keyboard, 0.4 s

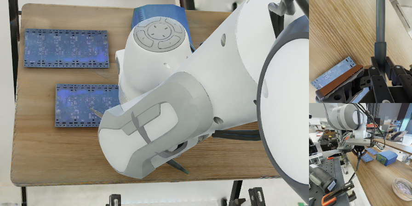R 97 803 342, 4 100 -2, -50 0 -87, 18. Camera 859, 15 87 46, 99 -17 0

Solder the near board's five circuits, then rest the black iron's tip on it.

> a1 f21 s1 x18
